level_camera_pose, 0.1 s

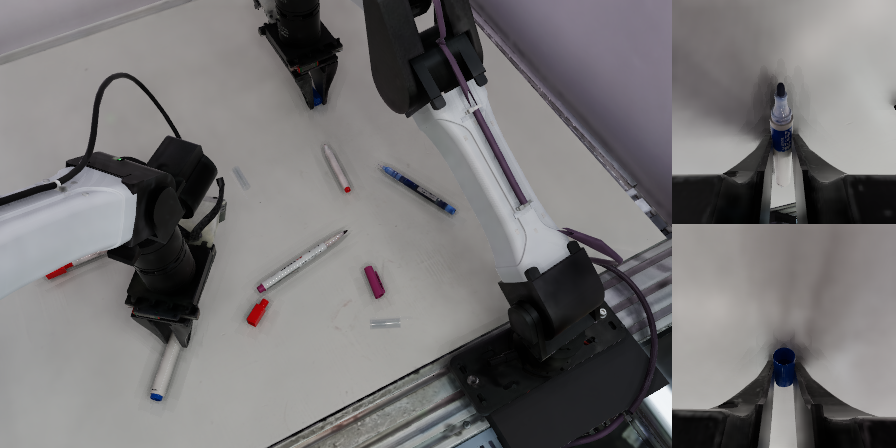R -36 705 631, 0 100 0, 87 0 49, 15. L -190 705 266, 1 100 -1, 98 -1 -19, 14. Camera 718, 0 86 50, 100 0 0
R491676408500600500587500549015 L453676317501600499598499481014

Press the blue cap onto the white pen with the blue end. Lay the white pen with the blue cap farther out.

R491670407500600499587500549000 L452668316501600500598499481000
